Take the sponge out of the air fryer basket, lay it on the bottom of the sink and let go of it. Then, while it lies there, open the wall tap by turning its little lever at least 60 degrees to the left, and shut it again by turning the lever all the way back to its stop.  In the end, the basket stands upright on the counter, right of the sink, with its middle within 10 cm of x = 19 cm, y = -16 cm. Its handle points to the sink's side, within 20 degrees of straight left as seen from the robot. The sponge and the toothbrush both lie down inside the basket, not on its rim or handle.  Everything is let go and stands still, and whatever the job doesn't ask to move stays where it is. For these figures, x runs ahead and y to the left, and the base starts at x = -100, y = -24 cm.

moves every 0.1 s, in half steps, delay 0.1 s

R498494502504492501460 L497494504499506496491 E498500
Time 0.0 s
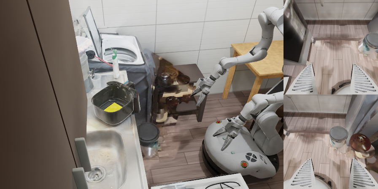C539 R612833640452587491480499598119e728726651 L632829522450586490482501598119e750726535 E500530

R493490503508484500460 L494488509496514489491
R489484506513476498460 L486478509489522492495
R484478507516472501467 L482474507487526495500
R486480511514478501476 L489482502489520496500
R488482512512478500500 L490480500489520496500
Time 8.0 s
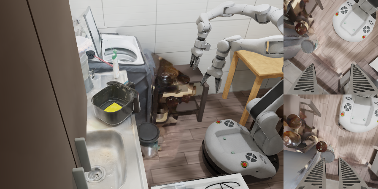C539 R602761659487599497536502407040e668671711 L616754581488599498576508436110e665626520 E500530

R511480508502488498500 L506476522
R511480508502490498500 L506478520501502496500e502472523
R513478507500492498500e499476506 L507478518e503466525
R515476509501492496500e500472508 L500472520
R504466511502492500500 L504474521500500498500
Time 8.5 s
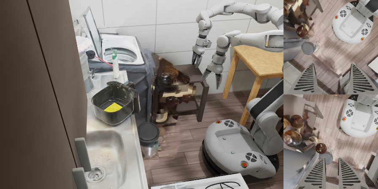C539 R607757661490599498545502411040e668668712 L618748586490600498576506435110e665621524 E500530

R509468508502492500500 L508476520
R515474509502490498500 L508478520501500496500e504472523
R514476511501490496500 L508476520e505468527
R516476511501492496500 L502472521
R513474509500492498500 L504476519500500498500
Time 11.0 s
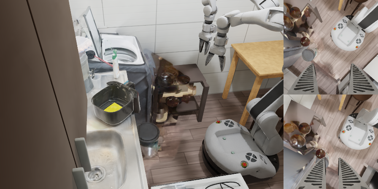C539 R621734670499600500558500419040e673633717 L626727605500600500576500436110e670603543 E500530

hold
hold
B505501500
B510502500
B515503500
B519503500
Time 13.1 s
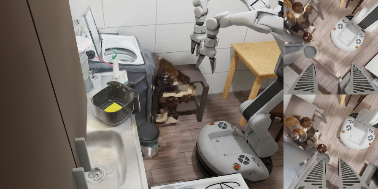C539 R603734664499600500558500419040e655633711 L608726599500600500576500436110e653602537 E500530

B523506500
B523506501
B522506501
B522506500
B522506500
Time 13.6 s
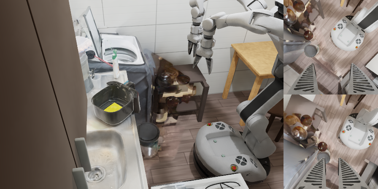C539 R597734662499600500558500419040e649633708 L602726596500600500577500436110e647602534 E500530

B522506500
B522506501
B522506501
B522505500
B522505500
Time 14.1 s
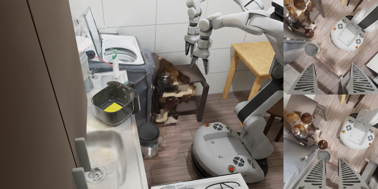C539 R591734659499600500558500419040e643633706 L596726594500600500577500436110e641602532 E500530

B522505501
B522506501
B522506500
B523506500
B523506500
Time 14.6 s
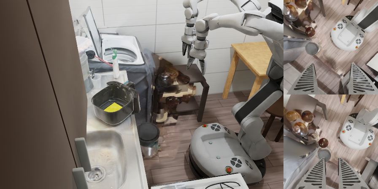C539 R586734657499600500558500419040e637633704 L590726592500600500577500436110e635602530 E500530

B523506501
B523506501
B522506500
B522506500
B522506500
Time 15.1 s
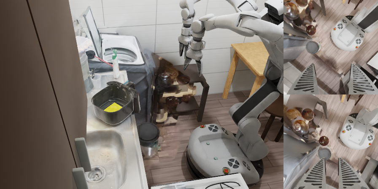C539 R579734655499600500558500419040e631633702 L584726590500600500577500436110e629602528 E500530

B522505500
B522505501
B522505501
B522506500
B522506500
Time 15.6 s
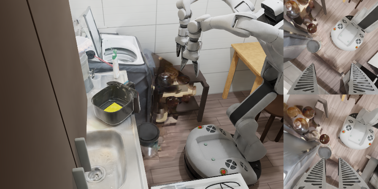C539 R574734653499600500558500419040e625633699 L579726587500600500577500436110e623602525 E500530

B522506501
B523506500
B523506500
B523506501
B522506501
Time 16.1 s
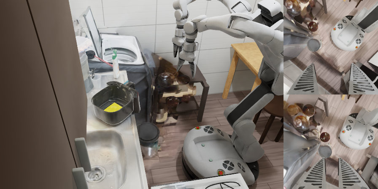C539 R568734650499600500558500419040e619633697 L573726585500600500577500436110e617602523 E500530

B522506500
B522506500
B522505500
B522505501
B522505501
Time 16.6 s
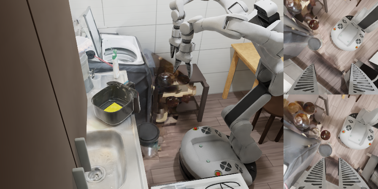C539 R562734648499600500559500419040e613633695 L567726583500600500577500436110e611602521 E500530

B522506501
B522506500
B523506500
B523506500
B523506501
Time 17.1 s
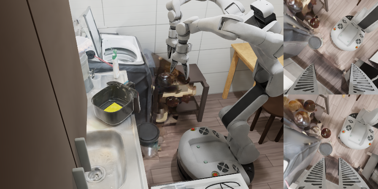C539 R556734646499600500559500419040e607633693 L561726581500600500577500436110e605602519 E500530

B522506501
B522506500
B522506500
B522506501
B522505500
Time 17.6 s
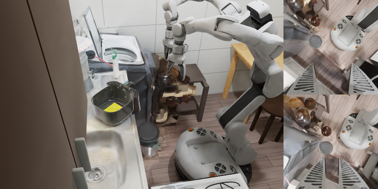C539 R550734643499600500559500419040e601633690 L555726578500600500577500436110e599602516 E500530

B522505500
B522505501
B522506501
B523506500
B523506500
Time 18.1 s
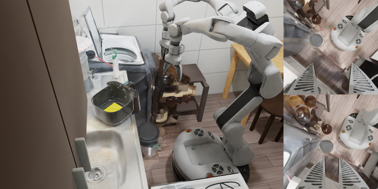C539 R544734641499600500559500419040e595633688 L549726576500600500577500436110e594602514 E500530

B523506500
B523506501
B522506501
B522506500
B522506500
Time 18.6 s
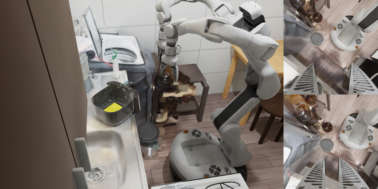C539 R538734639499600500559500419040e589633686 L543726574500600500577500436110e588602512 E500530

B522506500
B522505501
B522505501
B522505500
B522506500
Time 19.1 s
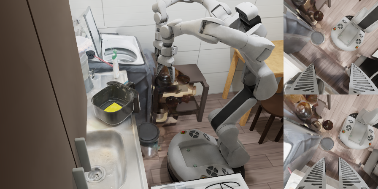C539 R532734637499600500559500419040e583633684 L537726571500600500577500436110e582602509 E500530

B522506501
B523506501
B523506500
B523506500
B522506500
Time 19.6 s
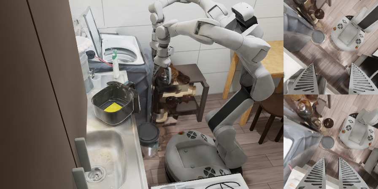C539 R526734634499600500559500419040e577633681 L531726569500600500577500436110e576602507 E500530

B522506501
B522506500
B522505500
B522505501
B522505501
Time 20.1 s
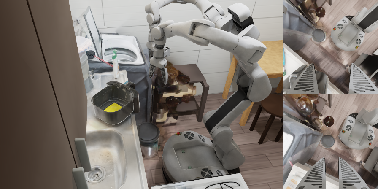C539 R520734632499600500559500419040e571633679 L525726567500600500577500436110e570602505 E500530

B522506500
B522506500
B523506500
B523506500
B523506501
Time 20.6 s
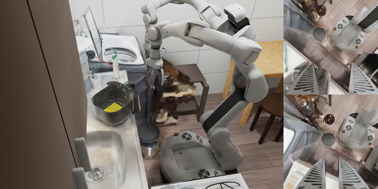C539 R514734630499600500559500419040e565633677 L519726564500600500577500436110e564602503 E500530

B523506501
B522506500
B522506500
B522506501
B522505501
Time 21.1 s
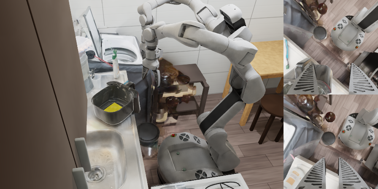C539 R508734627499600500559500419040e559633674 L513726562500600500577500436110e558602500 E500530

B522505500
B522505500
B522506501
B522506501
B522506500
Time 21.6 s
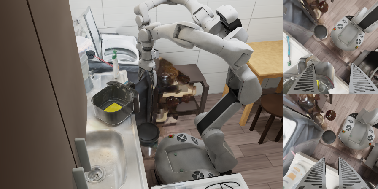C539 R502734625499600500559500419040e553633672 L507726560500600500577500436110e552602498 E500530

B523506500
B523506500
B523506501
B522506501
B522506500
